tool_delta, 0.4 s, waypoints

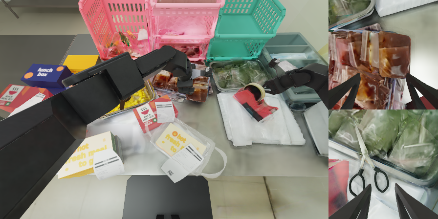R 485 505 404, -18 91 37, 86 -3 50, 41. L 124 488 406, 42 89 16, -12 23 -97, 80. Base. Camera 583, 0 87 49, 100 0 0

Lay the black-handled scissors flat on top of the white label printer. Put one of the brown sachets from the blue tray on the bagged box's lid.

R498502507496502498501 L494509520496501494502 B500500500
